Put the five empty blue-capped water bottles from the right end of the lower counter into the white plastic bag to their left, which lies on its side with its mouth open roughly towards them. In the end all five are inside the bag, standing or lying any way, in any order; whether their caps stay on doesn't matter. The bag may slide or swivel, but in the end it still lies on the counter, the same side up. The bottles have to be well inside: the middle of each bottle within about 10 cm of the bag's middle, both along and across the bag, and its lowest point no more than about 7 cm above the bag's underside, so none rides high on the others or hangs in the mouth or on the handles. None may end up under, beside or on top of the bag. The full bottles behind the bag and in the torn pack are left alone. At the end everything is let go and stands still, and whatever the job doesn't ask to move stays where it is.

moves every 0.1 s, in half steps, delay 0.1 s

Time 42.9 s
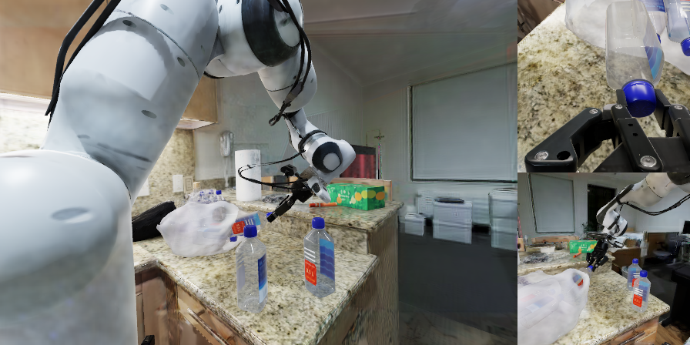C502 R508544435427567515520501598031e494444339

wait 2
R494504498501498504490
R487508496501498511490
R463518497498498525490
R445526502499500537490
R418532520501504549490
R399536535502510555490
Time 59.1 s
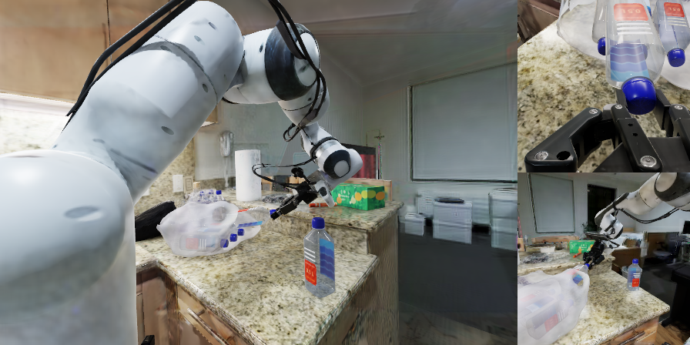C502 R511543442419557512515500599031e501455346

hold
R503502503
R503504503
R501504503
R501504503
R501504504
R501502504
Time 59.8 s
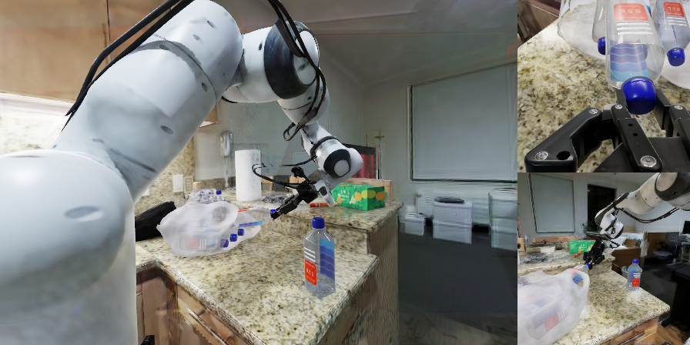C502 R512543442419558513516500599031e501454345

hold
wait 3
R496506501501500503490
R489512503
R468522507503500509490
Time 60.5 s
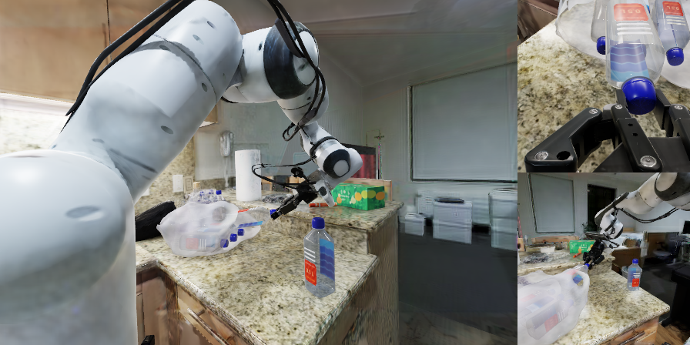C502 R511544442420558513516500599031e501454346

R450530512504498514490
R424532516506498521490
R405532520506498527490
R396530524505498525490
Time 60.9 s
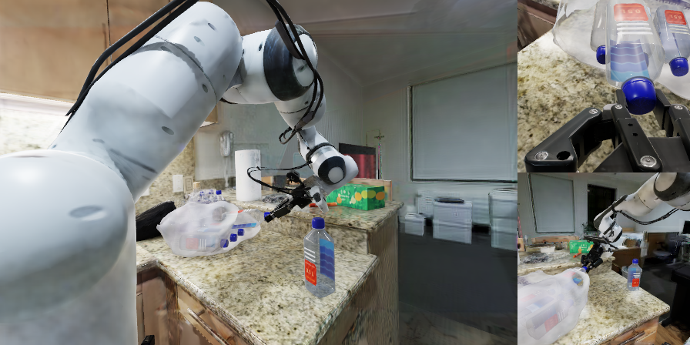C502 R504546443416552514516499599031e500455347

R396528524504498522490
R400520523502500513490
R404514524501500509490
R407504523501498503490
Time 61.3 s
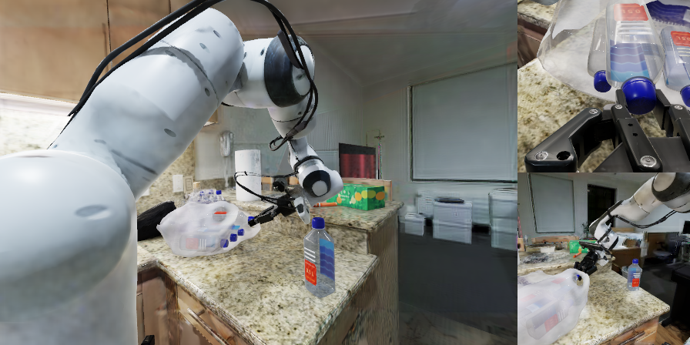C502 R487551447411543514516500599031e499455349

R409498522501498498490
R419492518500498494490
R426490514498500493490
R443490507498500493490
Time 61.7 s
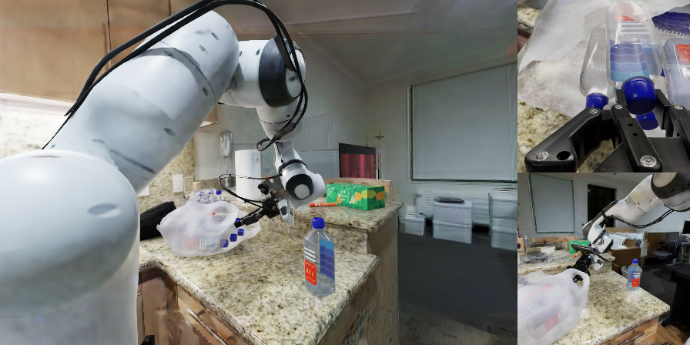C502 R476552450411544513515499599031e496454351

R457494503
R473496500
R484496499
R490496499
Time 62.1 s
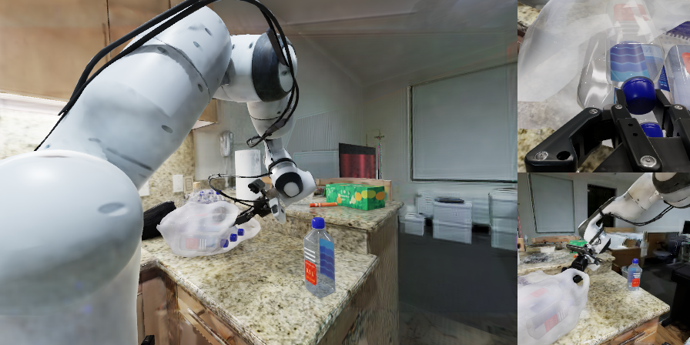C502 R469552451412546513514499599031e493452351

R491494501
R493492502497502501525
R493490502497502501525
R497492501499500502525
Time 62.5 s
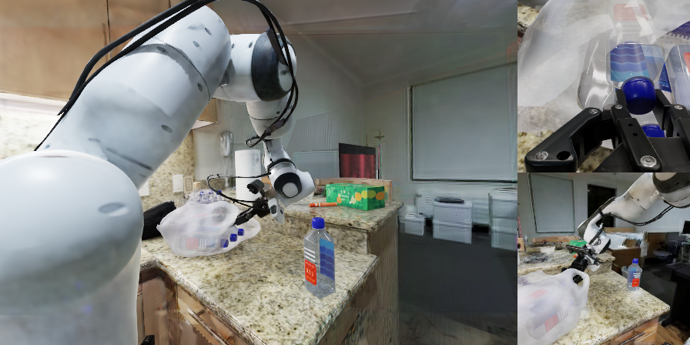C502 R469552451412546513514499599036e492452351

R501494498500500500515
R503498497500500500506
R503502497
hold
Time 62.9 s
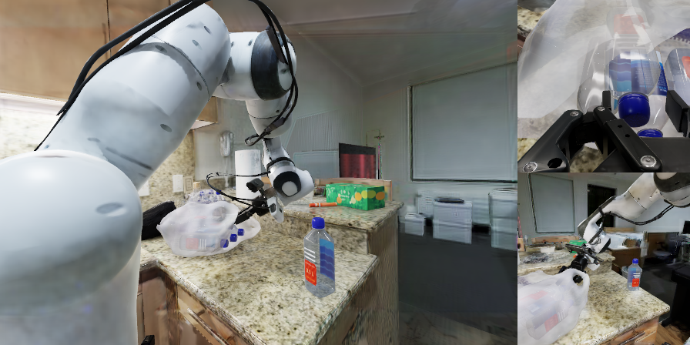C502 R468551451412546513515499599056e492451350

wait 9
R511496497
R522492496
R548482486502496494500
R570474476504494489500
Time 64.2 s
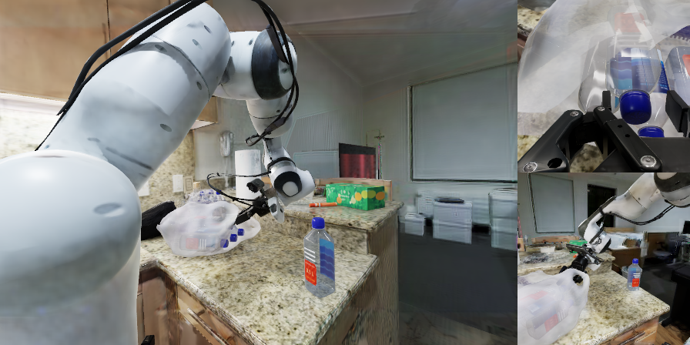C502 R470552451413547514515499599056e493450349

R593464452506486475500
R603456428507480464500
R601444400511474453500
R590436382512474443500
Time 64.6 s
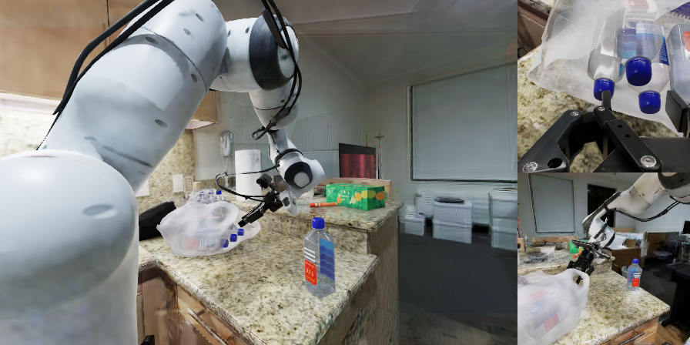C502 R483550446420558511510495599056e491447345

R574432364512472437500
R565434355513474431500
R560440351515474427500
R557446346515476425500
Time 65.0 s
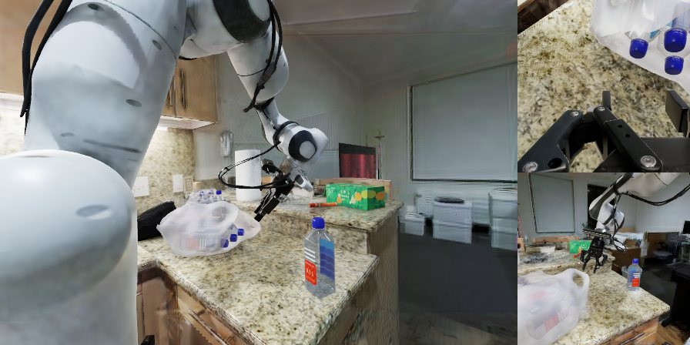C502 R497541430440580506495489599056e479435334

R556450344515476425500
R556452342515476425500
R556452342513474425500
R556450344513474425500
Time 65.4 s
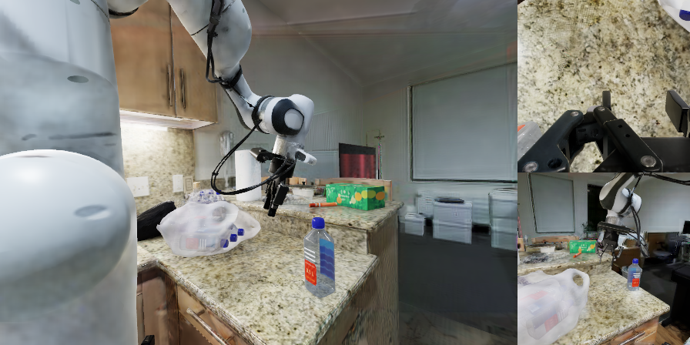C502 R508533411474596507479487597056e458426317

R556452344514474423500
R557452346514474423500
R560458351513474425500
R560464357512476428500
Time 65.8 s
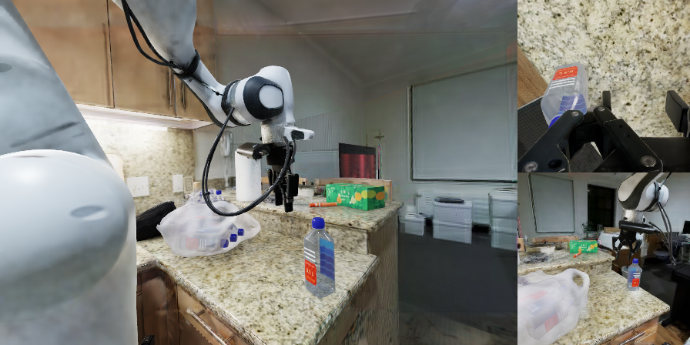C502 R518526392511599513464492593056e434426300

R549478390509480444500
R537492422506484462500
R525500455503488478500
R519504479502492488500
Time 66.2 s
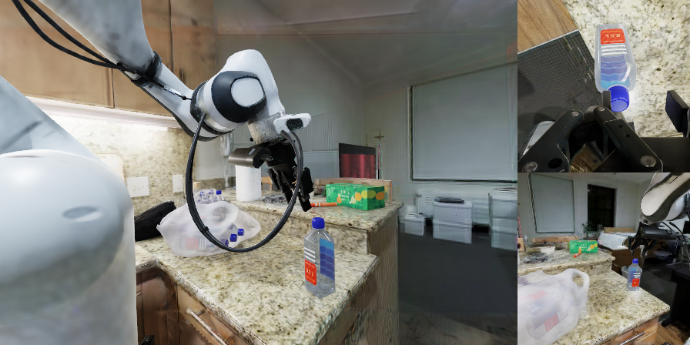C502 R525523377536591519456498590056e418433288

R516504490500494494500
R513502493499494497500
R510500495
R510498495
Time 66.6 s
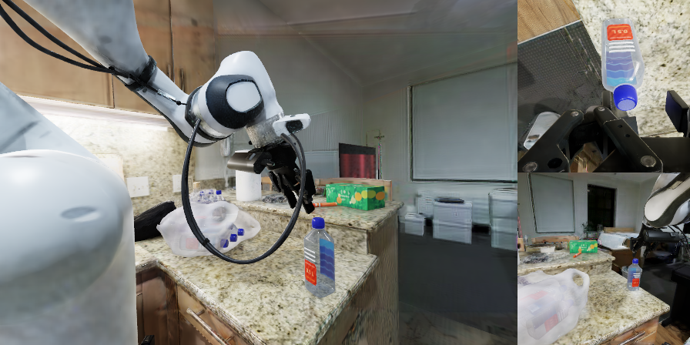C502 R526524376539590521455499589056e416435287

R509498497
R509498497
R509498497
R507500498
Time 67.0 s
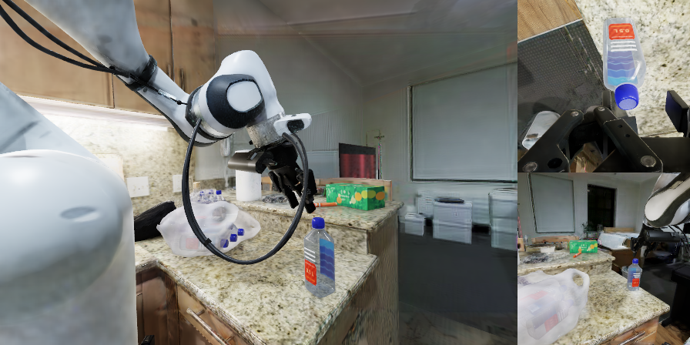C502 R527524375539590521454500589056e416434287

hold
hold
R501500504
R501500504
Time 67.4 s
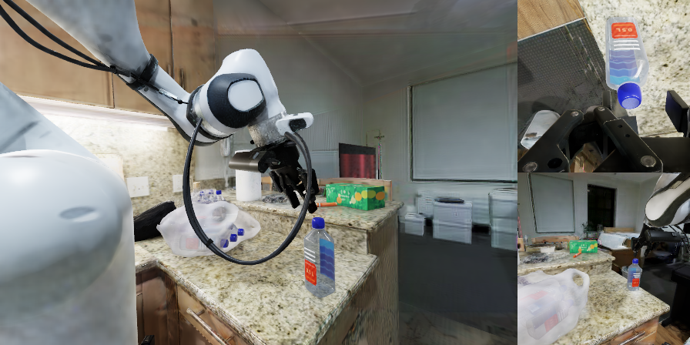C502 R527524375539590521453500588056e416434287

R501500504
R501500504
hold
hold
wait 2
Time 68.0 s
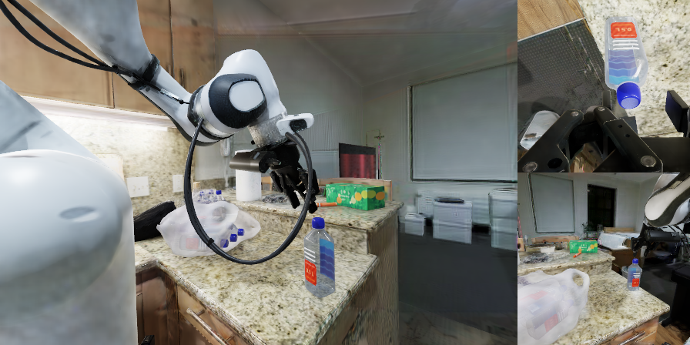C502 R527524375539590521453500588056e417434288

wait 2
R505508504
R515516507
R531536516
R547552523
R553560525
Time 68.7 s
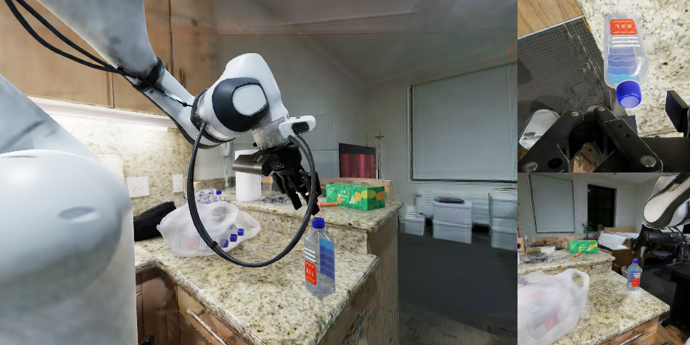C502 R530526377540589522453500588056e421431291

R552560527
R540548525
R531534522
R518518516
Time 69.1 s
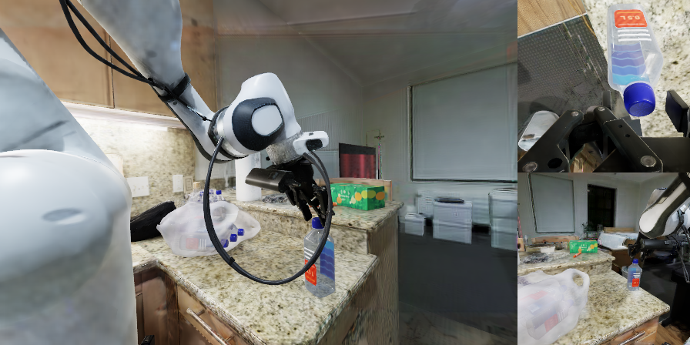C502 R536533379539590521453500588056e430427298

R509508511
R505500506
hold
R499498502499502497460
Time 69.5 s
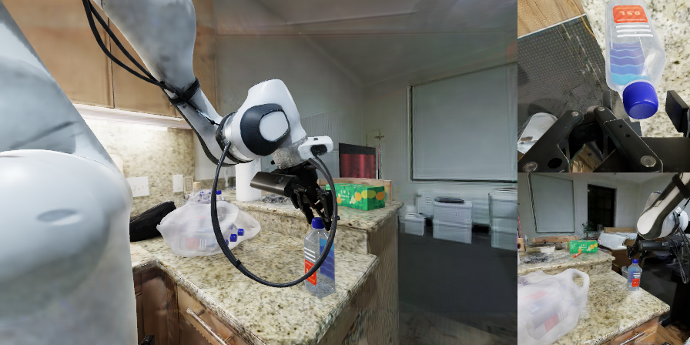C502 R538535381538590521453499588056e434426301

R500498500499502497460
R498498499500502500460
R498498499500502500460
R498498499500502500469
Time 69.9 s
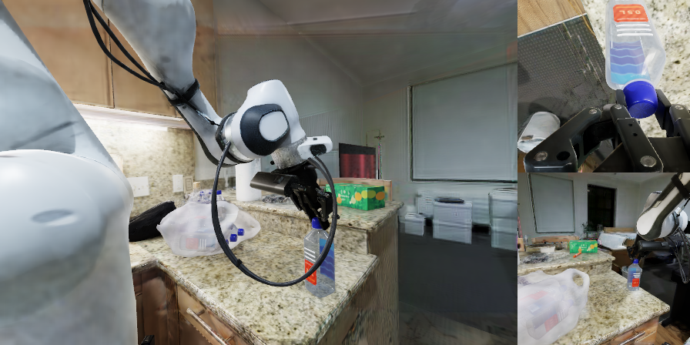C502 R538535381539590521453500588031e434426302

R498498499500502500469
R498498499500502500469
hold
hold
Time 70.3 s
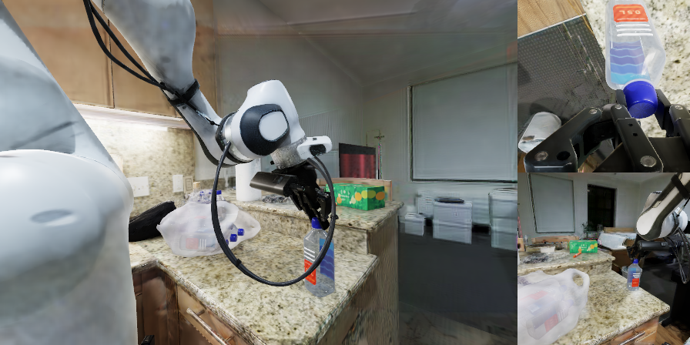C502 R538535381539590520453500588031e434426302

hold
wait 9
R499492497
R498484499
R496466511499504510490
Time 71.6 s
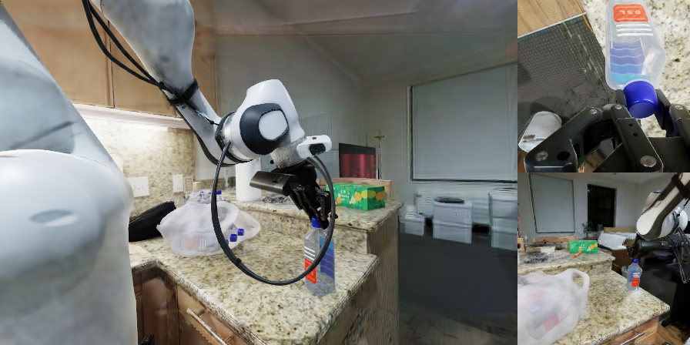C502 R538535381539590520454500589031e433426302

R494448525496506518490
R489442555496512532490
R484444583496518545490
R477468614496522560490
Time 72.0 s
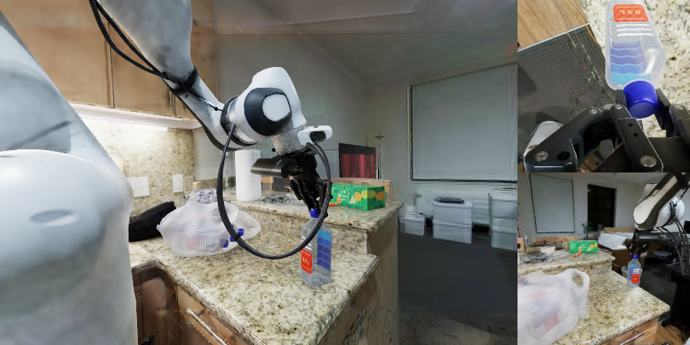C502 R537528383533593515458500591031e433426302

R474494641496526572490
R475524660496526578490
R479544672495528582490
R480558676494530584490
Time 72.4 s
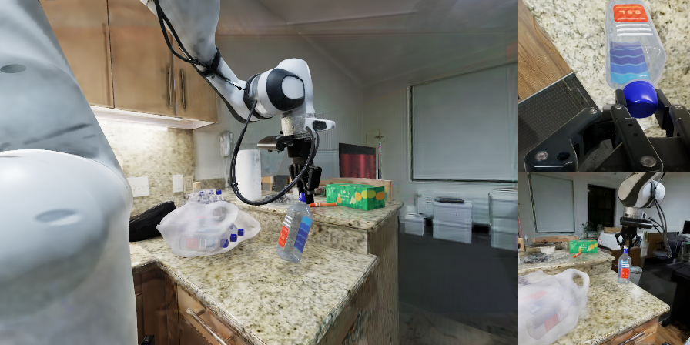C502 R531523399502600508474492596031e450425311

R479562678494530584490
R479562678494530584490
R478560677494530584490
R475560679494532584490
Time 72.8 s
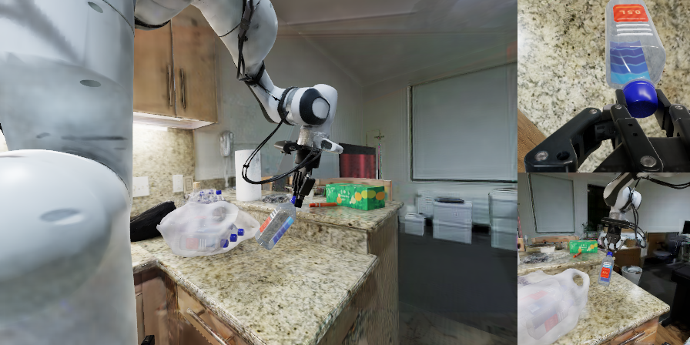C502 R527530420466594507493490599031e476432327

R473560678494532584490
R467560678495530582490
R465560678494530580490
R463552650496524566490
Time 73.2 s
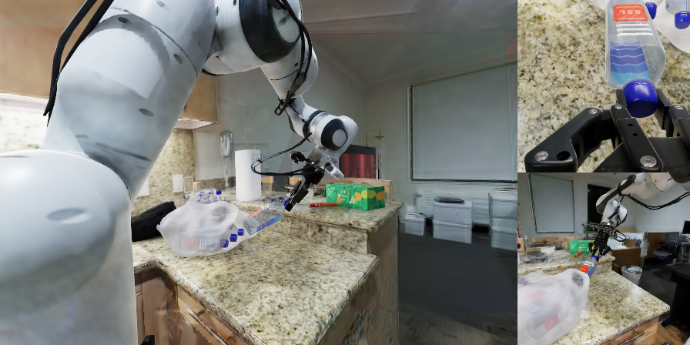C502 R522537441435575512513495599031e496448341

R466544621496518551490
R472530583500512534490
R476514557500506521490
R481504540500504513490
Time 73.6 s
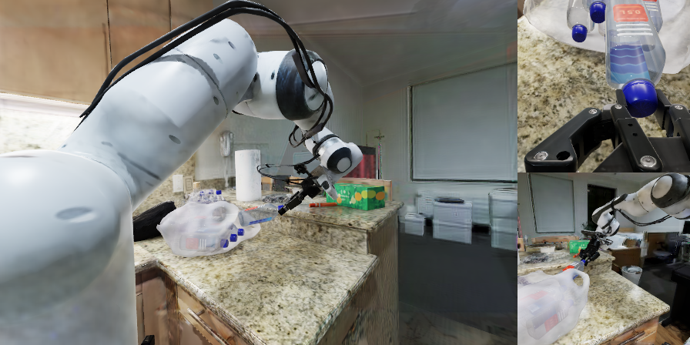C502 R519543452424563516520500598031e505461348

R484500531501502511490
R486504525501502509490
R486508523501502509490
R486512523501502509490
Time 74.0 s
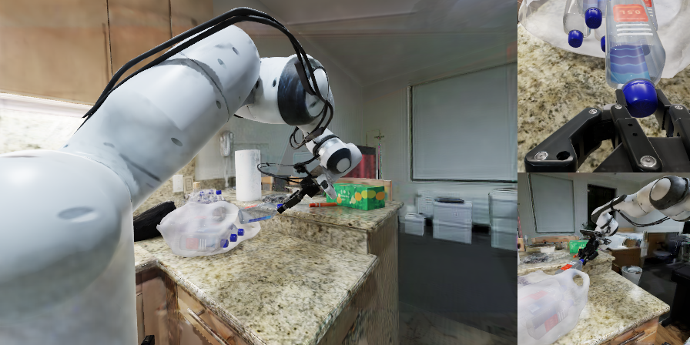C502 R519541454423562516520500598031e506463349

R485512522501502509490
R488514519500502506490
R494512513
R500506506
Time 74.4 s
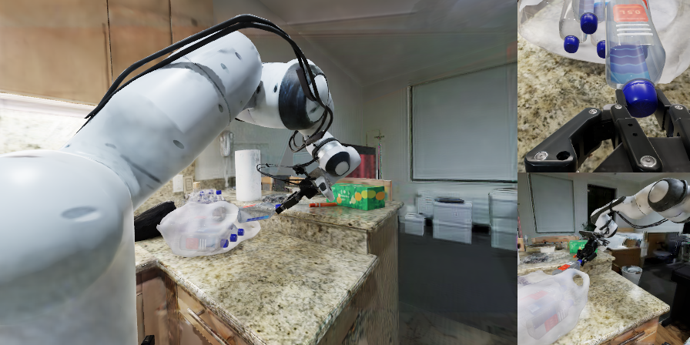C502 R516543456421559517521501598031e506465351

hold
R505496497
R503496497
R501498496
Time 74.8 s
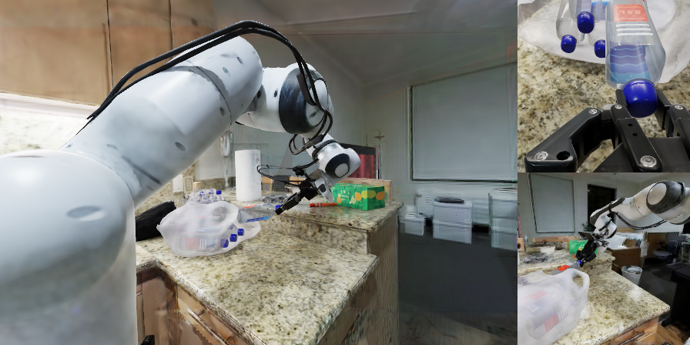C502 R517543457421559517521501598031e506466351

R497500495
R497500497
R497500497
R497500497
R497500497
R497500495
R487504502501500503490
R475506507501502504490
R441514519503504509490
R413520529504506514490
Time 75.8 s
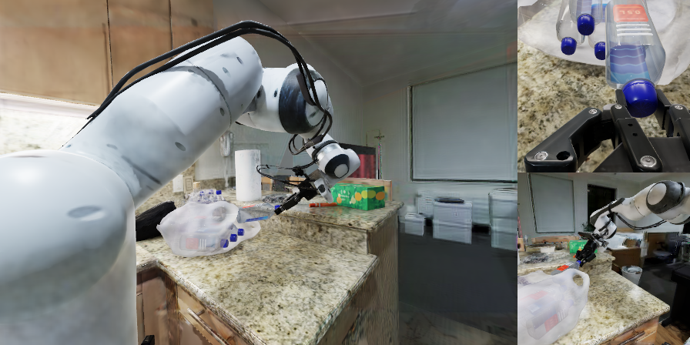C502 R515543457420557517521501598031e506466352

R392526535504506514490
R382530536504506514490
R386526529503504509490
R392522523505502506490
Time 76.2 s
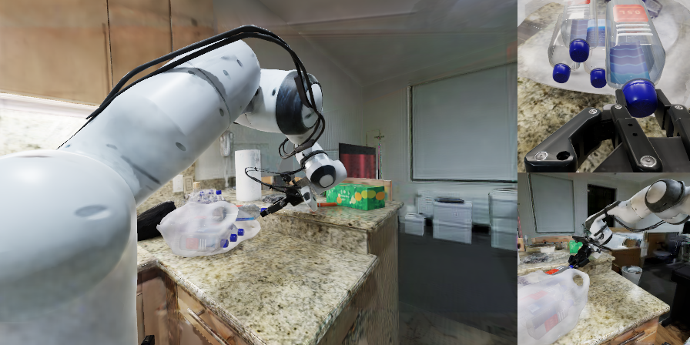C502 R500547462415549518522503597031e504465353

R403518515506500502490
R408514511508500501490
R420512508509498499490
R429512507508498496490
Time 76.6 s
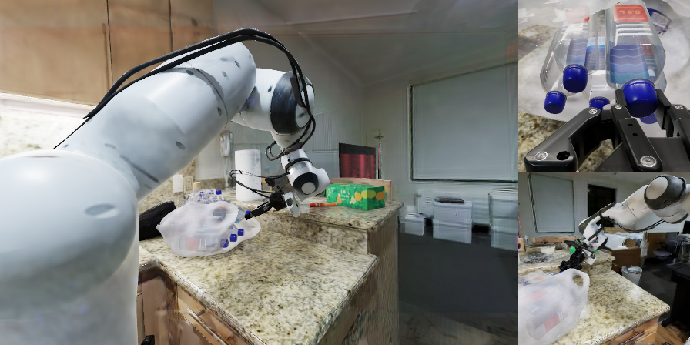C502 R484549465412545517521504598031e501464355

R446512506508500496490
R458512506508500496490
R474510504508502496490
R484508505508502494490
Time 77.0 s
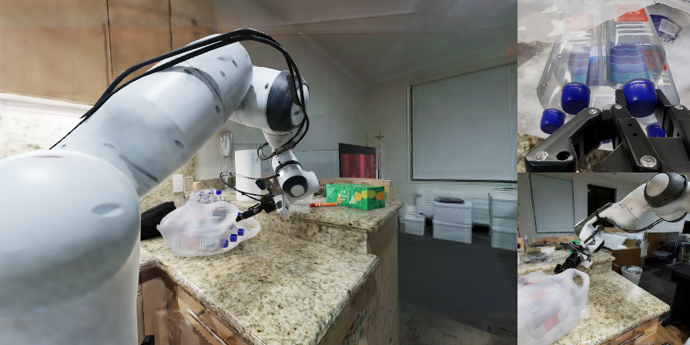C502 R475551466411544516520504598031e499463356

R492506504508502494490
R494502505506502494490
R496500505506502494524
R496500505506502494524
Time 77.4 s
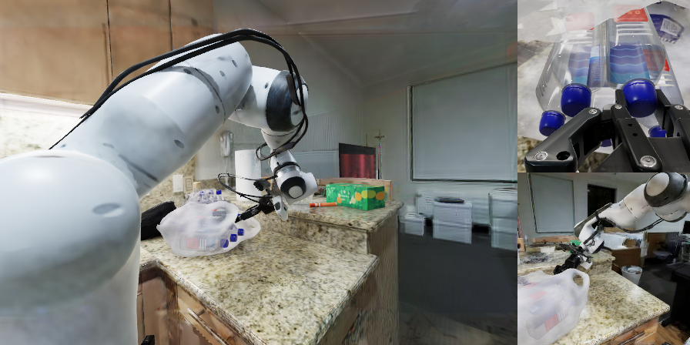C502 R474552466412544516520504598031e499463356

R496500505506502494524
R496502505506502495515
R497502503506502495505
hold
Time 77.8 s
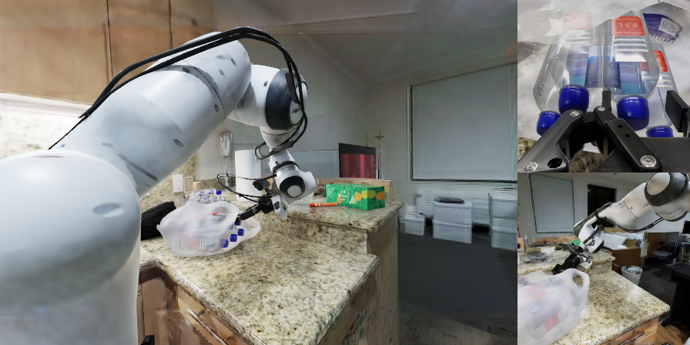C502 R474552466412545517520502598056e498462356

hold
hold
hold
hold
